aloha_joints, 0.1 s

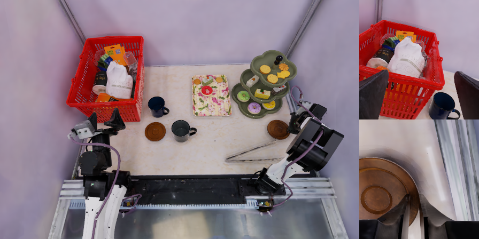R joints -40 91 45 -11 -13 -19, 279 -502 31, 53 -17 -83, -29 -96 0, 12. L joints -6 5 27 -3 -14 -10, 206 323 345, 94 15 31, 7 -97 25, 86. Camera -170 27 954, 49 3 -87, 0 -100 -4
[-0.097, 0.080, 0.476, -0.049, -0.240, -0.180, 1.00, -0.699, 1.587, 0.784, -0.191, -0.221, -0.327, 0.14]

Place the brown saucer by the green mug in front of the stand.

[-0.097, 0.080, 0.476, -0.049, -0.240, -0.180, 1.00, -0.708, 1.600, 0.773, -0.176, -0.242, -0.332, 0.00]
